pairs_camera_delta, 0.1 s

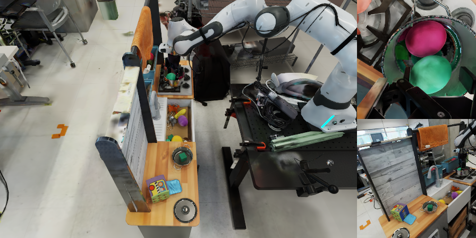R -32 -261 1275, -7 68 73, 62 60 -50, 75. Camera 895, 1 -64 -77

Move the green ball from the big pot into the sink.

position x=-9 y=+6 z=+7 rotation rx=-0.7 ry=-0.7 rz=+0.8 grip=+1
